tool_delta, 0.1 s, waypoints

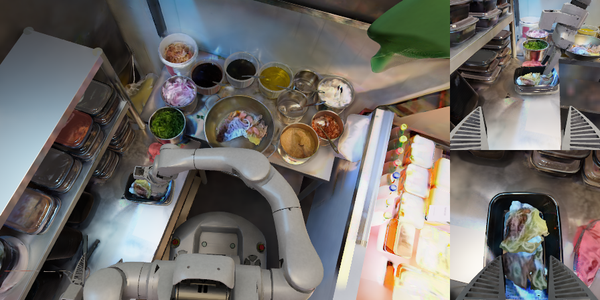R -304 1271 306, -32 95 4, 12 0 99, 64. L -431 1129 7, 11 57 82, 99 0 -14, 119. Camera 1407, 0 94 34, 100 0 0

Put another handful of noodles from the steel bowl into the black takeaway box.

R498498500500499501501 L500500500500501499500
